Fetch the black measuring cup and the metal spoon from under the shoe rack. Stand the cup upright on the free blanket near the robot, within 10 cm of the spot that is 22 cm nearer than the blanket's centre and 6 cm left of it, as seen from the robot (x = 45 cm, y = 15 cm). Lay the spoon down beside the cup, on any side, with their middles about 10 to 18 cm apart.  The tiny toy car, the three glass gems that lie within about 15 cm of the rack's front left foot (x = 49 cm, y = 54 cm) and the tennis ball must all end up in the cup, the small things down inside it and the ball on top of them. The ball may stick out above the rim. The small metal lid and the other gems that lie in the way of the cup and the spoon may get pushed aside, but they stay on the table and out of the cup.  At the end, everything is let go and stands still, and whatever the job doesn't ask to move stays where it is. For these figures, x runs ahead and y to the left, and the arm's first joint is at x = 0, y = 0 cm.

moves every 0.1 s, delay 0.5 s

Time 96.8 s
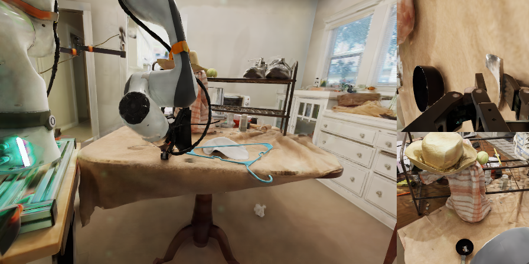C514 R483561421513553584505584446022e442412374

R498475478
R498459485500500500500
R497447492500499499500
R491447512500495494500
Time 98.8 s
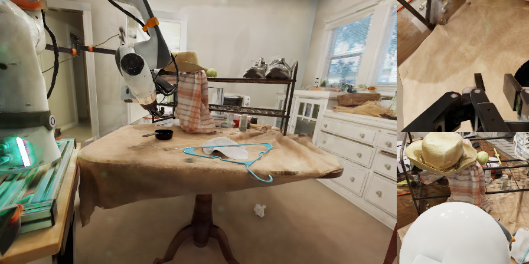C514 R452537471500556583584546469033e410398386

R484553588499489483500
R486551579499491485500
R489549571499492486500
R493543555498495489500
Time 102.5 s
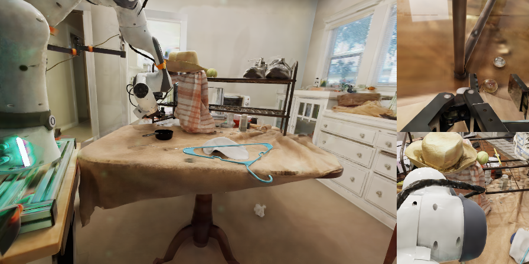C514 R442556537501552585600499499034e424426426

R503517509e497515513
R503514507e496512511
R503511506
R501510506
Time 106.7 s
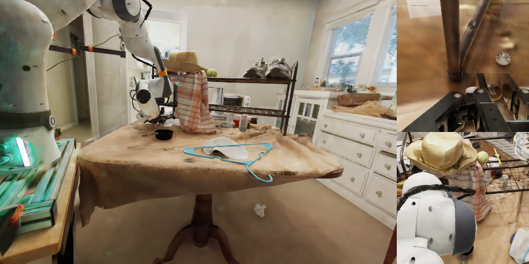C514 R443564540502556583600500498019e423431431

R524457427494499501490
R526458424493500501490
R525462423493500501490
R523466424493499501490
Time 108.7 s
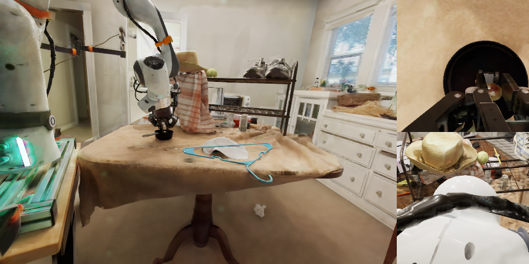C514 R468557463502583556600500496019e423405398

R502502504
hold
hold
R498499500
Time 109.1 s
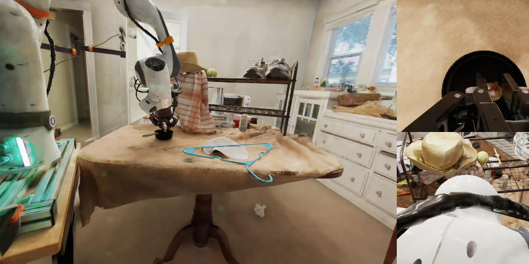C514 R469556467501580560600500497019e423406398

R498498500
R498498500
R498498500
R498498500
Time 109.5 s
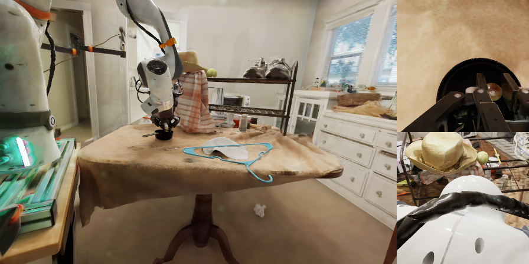C514 R470556468501579562600501498019e425407398

R498498500
R498498500
R498498500
R498498500500500500515
R498498500500500500515
R499498499500500500515
R499498499499500500508
R499498499
R499498499
R499499498
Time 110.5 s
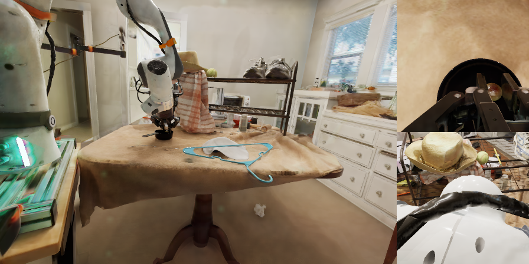C514 R470556468501579562600501498026e425407398

R498500498
R498501498
R498501498
R499501498
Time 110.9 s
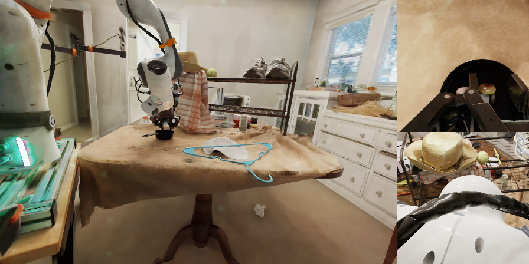C514 R470556468501578562600500498034e425407398

R498488501
R497476503
R491467515503500500500
R486462526506499499500
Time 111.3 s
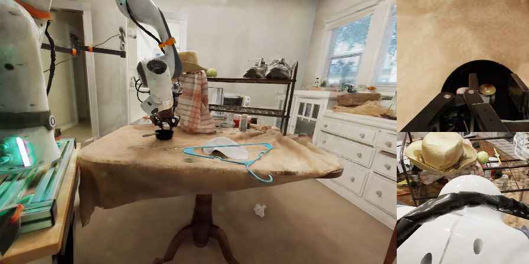C514 R470556468501579562600501498034e424406398

R477475545511498499500
R471490561515497500500
R467504574519497501500
R470514582521496500500
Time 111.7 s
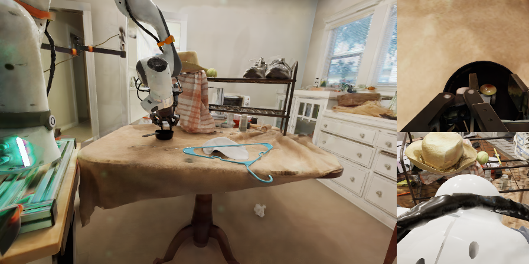C514 R469552469500579561600501498034e422405397

R476520587522496499500
R480525590522496499500
R482527590522497499500
R484528589521498499500
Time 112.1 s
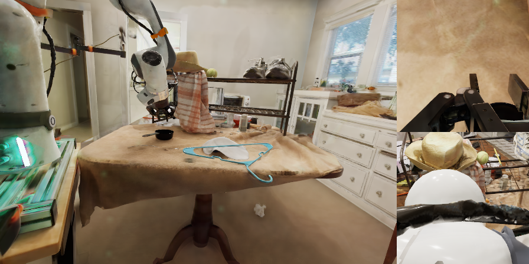C514 R459544483499571570600502500034e418403398

R492529582517499498500
R499529575514500498500
R510530566509501498500
R517530560506502498500
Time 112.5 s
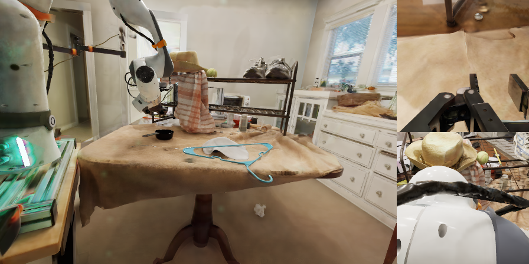C514 R447546507493555584600503506034e422410407

R521528551504503498500
R522527544503503497500
R520524530501504497500
R517520519500503497500
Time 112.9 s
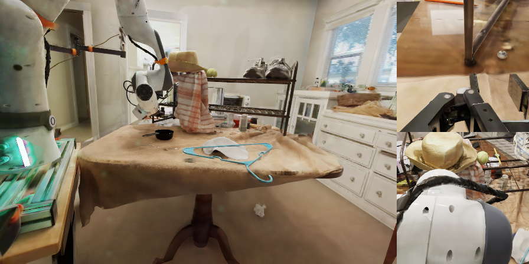C514 R440551527489542590599503510034e427420418

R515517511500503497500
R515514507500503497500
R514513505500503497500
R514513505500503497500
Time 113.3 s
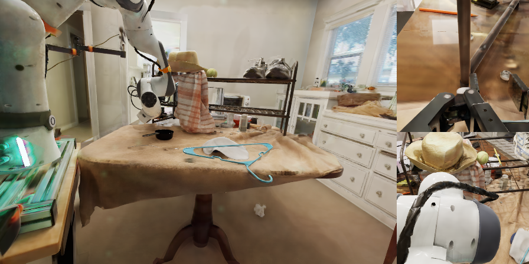C514 R441554538489539591599503511034e430428424

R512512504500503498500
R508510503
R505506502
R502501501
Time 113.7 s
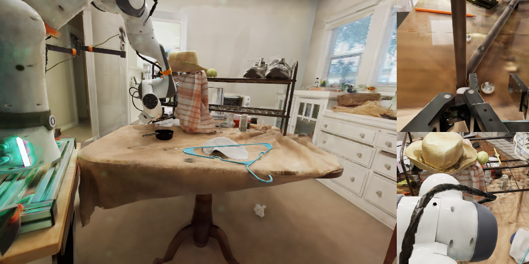C514 R442556540490539591599502510034e430431426

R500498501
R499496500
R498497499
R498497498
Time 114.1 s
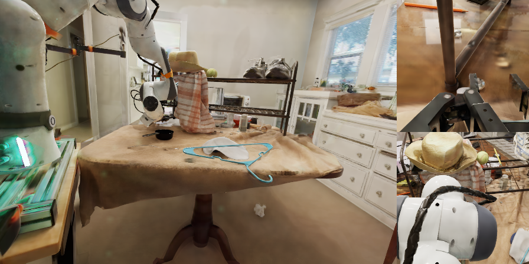C514 R445559541493539592600500508034e431433427

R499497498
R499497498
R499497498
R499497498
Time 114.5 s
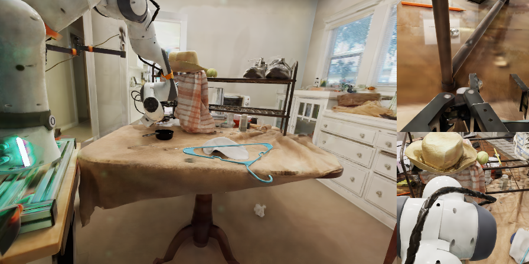C514 R446559542493539592600500508034e432434427

R499497498
R496500503498500502493
R492503507496501503493
R490506512495502504495
R490507516496502505500
R492509517497501504500
R496512516499501504500
R500516514499501503500
R502520513
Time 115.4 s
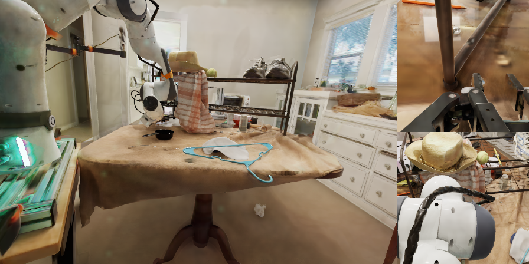C514 R444560542493542590600501507027e430434428

R503519511
R503516510
R503513508
R502510507
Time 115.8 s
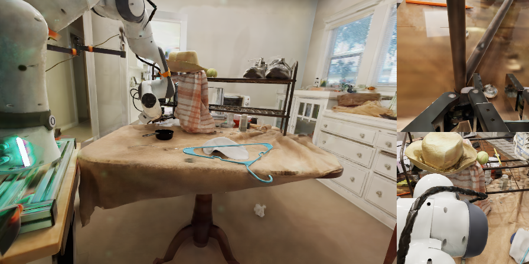C514 R441560545493544589600503507027e428434430

R502509506
R501509506
R501508505
R500507504
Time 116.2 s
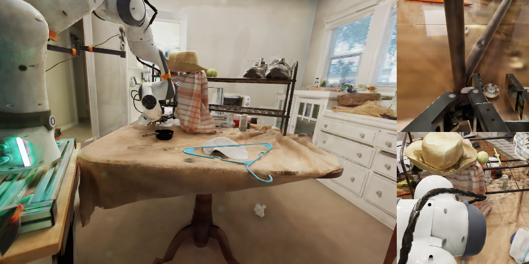C514 R442562547493545589600503506027e429436431

R499504503
R499501501
R498501499
R499501498
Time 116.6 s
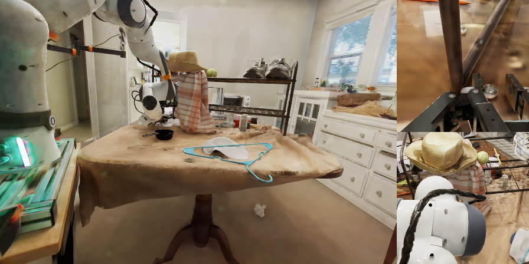C514 R442563547493544589600504506027e429438431

R499501498
R499501498
R499501498
R499501498
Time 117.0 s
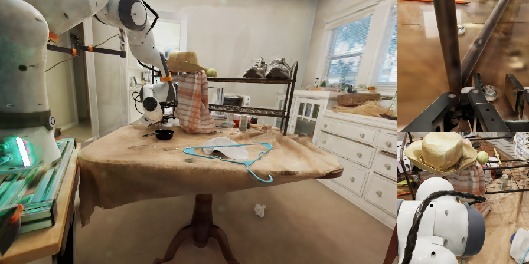C514 R442564549493544589600505505027e430439432

R499501498
R499501498
R499501498
R499500498500500500473
R499499498500500500473
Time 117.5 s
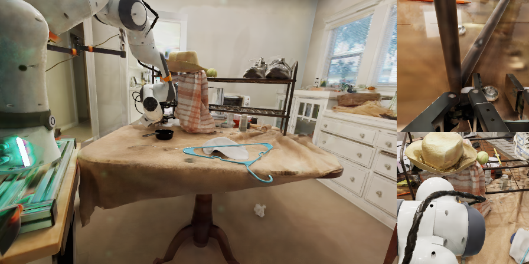C514 R442564549493544589600505506027e430439432

R499499498500500500476
R499499498500500500484
R499499498500500500484
R499499498500500500484
R499499498
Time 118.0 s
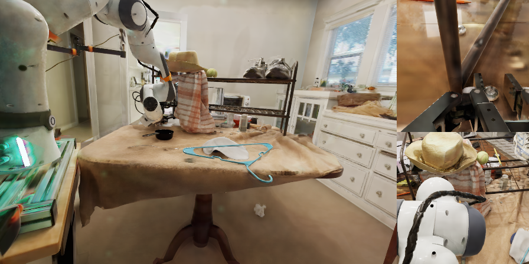C514 R442564549493544589600505506017e430439432

R499499498
R499499498
R499499498
R499499498
R499499498
R499499498
R499499498
R500499498
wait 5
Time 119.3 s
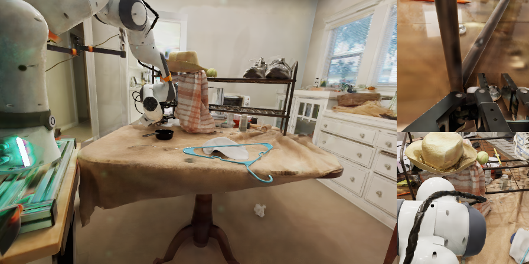C514 R442564548492544589600505506017e430439432

R502499501
R502493495
R502486489
R503480478
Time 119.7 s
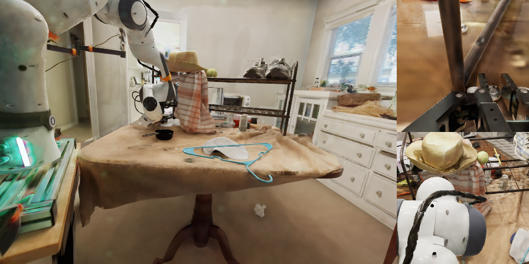C514 R442564548492545589600505506017e430438431

R504474470
R506468461500499499490
R506463455499497498490
R508460443495493496490
R510458435490489496490
R512457428486487496490
R514455424483487495490
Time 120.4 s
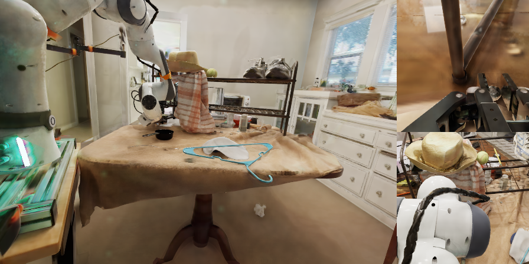C514 R443563539493547588600506505017e430433427

R513456423481487494490
R512458423480487493490
R513465424478484491490
R515472424476481490490
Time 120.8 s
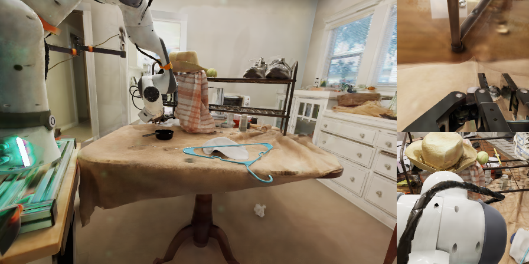C514 R447557521487556582599503514017e429421417

R519483428475479488490
R521491433474477486490
R519499444476479487490
R516505456479481489490
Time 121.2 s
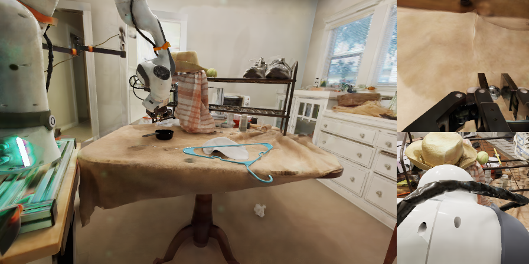C514 R452549497480573565595500530017e423409405

R510512473486486492490
R508519486491491495490
R507521496495495497490
R509525503497497498490
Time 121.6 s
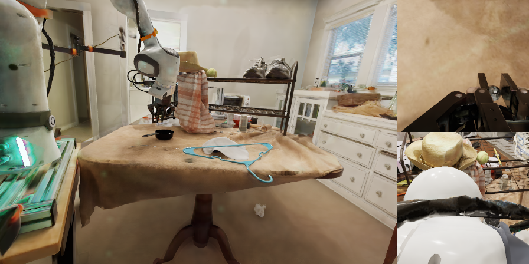C514 R460547473479591537586499552017e417403397

R509519508
R510512511
R511505514501498497490
R512501515502498497490
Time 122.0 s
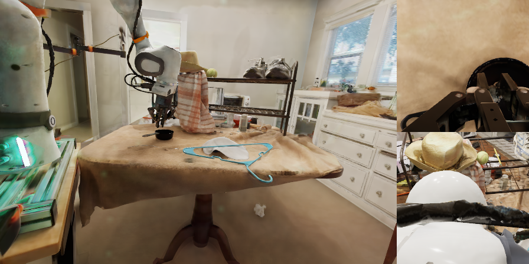C514 R461552463481596523579501561017e417403397

R512499515502498497490
R510499514
R507500509
R504501505
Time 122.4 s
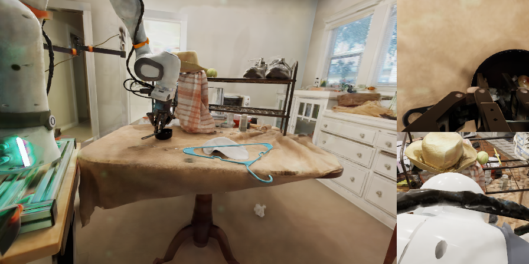C514 R460557461481596520579503561017e419404399

R501502501
hold
hold
hold
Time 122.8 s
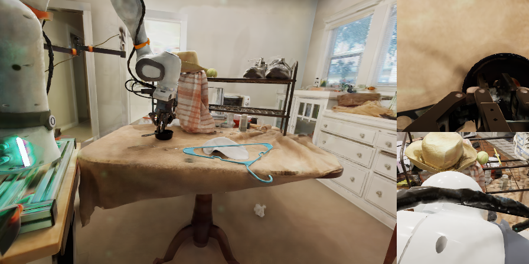C514 R463556465483596521578500563017e419405400

R499498500
R499498500
R499498500
R499498500
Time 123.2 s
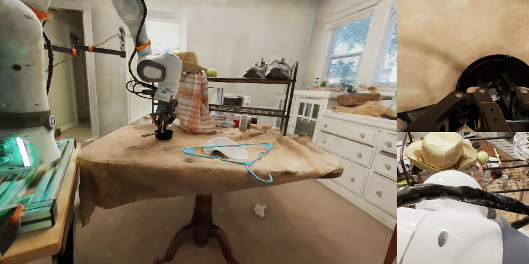C514 R463557465483596521578500563017e420406401

R499498500
R499498499
R499498499500500500518
R499498499500500500518
R499498499500500500518
R499498499500500500509
R499498499
R499498499
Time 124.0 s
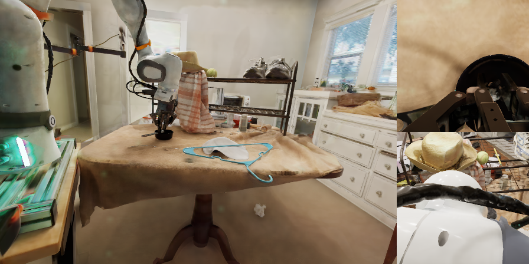C514 R463557465483596521578500563017e420406401

R499499499
R498499499
R498500499
R498500498
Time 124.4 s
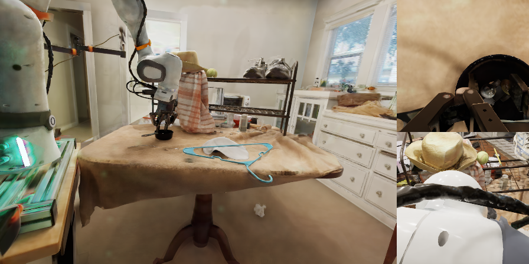C514 R463557465483596521578500563034e420406401

R498500498
hold
R498488501
R497477504
R490467511500495498500
R483461517499490495500
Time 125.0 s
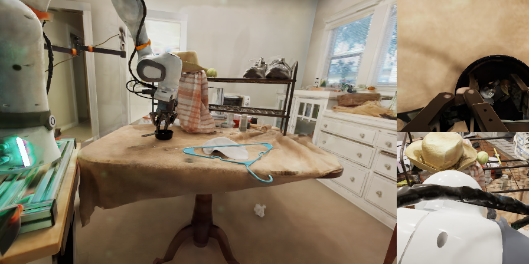C514 R463557465483596521578500563034e419405401

R473470527497479488500
R464481535496469482500
R459493543496462477500
R458501548497458474500
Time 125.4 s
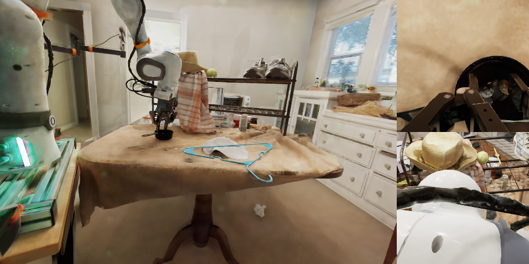C514 R463553467483596522577499563034e417404400

R459505550497456473500
R462507552497455473500
R464509554497455473500
R466511556497454473500
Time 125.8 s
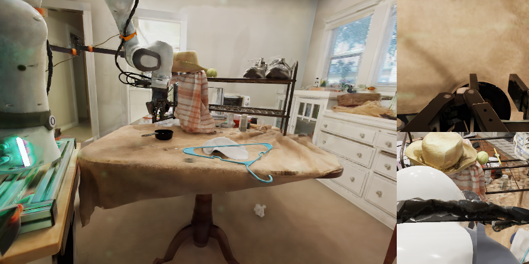C514 R454545477493598517556490582034e409401398

R469511561498456473500
R472511565498458473500
R476512571499463473500
R480512575499467474500
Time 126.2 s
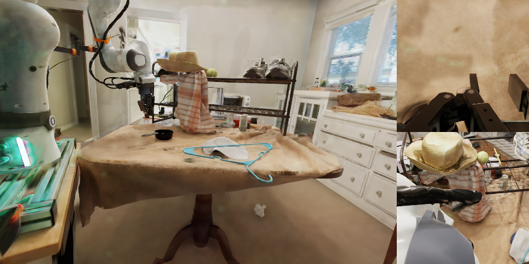C514 R439543490513598516508483598034e402401403

R486513581501474475500e470538554
R490514586503479476500e471543555
R499514591505488478500
R505514595506495480500
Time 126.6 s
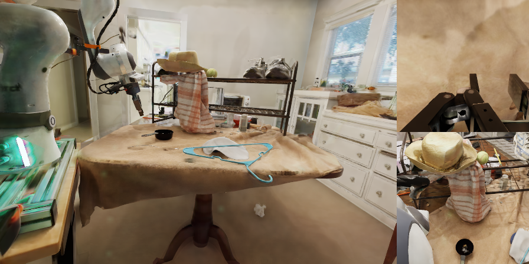C514 R426543505529593524461488591034e394404410

R508515596508500481500
R508516595509502482500
R511522584508502485500
R515528574507501487500
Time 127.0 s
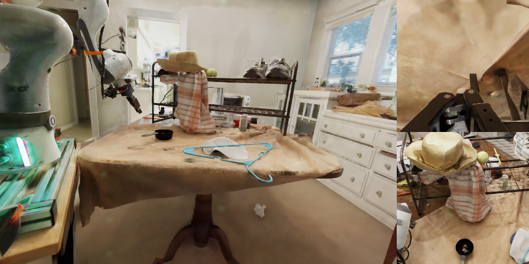C514 R419543525540585535439496579034e385412421

R521535561505501490500
R525540551504500491500
R524539541503500493500
R523537534503500495500
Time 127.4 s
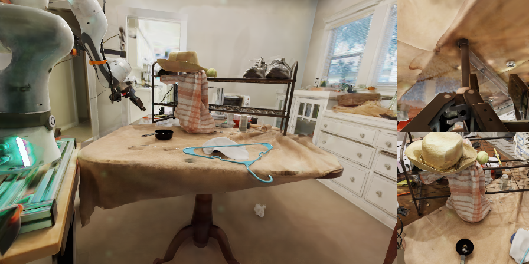C514 R419543548552575541440498580034e380424432

R517530525502500496500
R511523518
R506518513
R504515509
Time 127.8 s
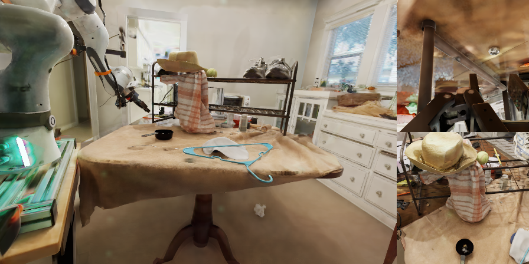C514 R423549562558568544440500580034e377436440

R504514507
R505514505
R503511504
R501507503
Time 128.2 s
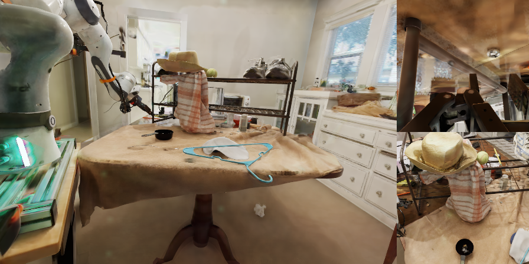C514 R426552566560566545440500580034e378444444

R499502501
R498498500
R498497499
R499497498
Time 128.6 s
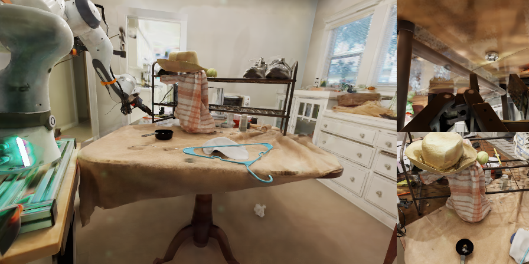C514 R428555568561565545440500580034e378446445

R499498497
R500498497
R500498497
R500498497
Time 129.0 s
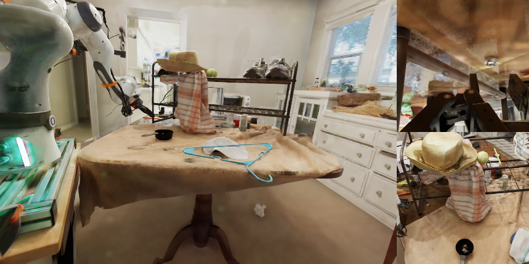C514 R427557569561565545440500580034e379448446

R500498497
R499498497
R499498497
R500499496
R500500496
R500500497
R500500498
hold
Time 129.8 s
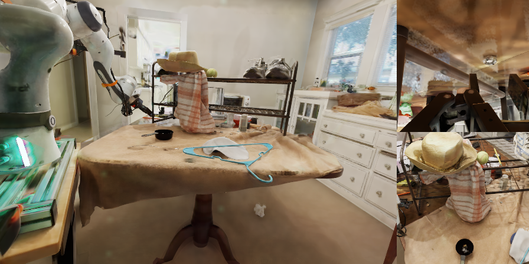C514 R427556569561565545440500580034e379448446

hold
hold
hold
hold
